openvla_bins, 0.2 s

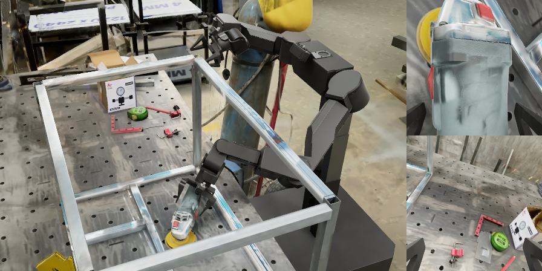R -21 -317 1898, -89 45 -7, -41 -73 55, 99. L -47 241 1610, -47 87 12, -88 -48 1, 89. Camera 1175, 0 -83 -56

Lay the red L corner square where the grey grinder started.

128 128 128 128 128 128 252 134 109 122 129 135 134 229
